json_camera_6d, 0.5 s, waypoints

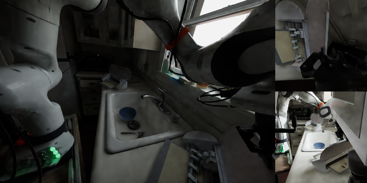R 341 172 201, 29 94 16, 79 -14 -60, 46. Camera 441, 11 -90 -42
{"arm": {"position": [0.341, 0.172, 0.201], "rotation": [0.542, -0.296, 0.787, 0.789, -0.142, -0.597], "gripper": 0.046}}

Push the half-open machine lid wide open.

{"arm": {"position": [0.341, 0.171, 0.202], "rotation": [0.543, -0.301, 0.784, 0.788, -0.142, -0.600], "gripper": 0.046}}
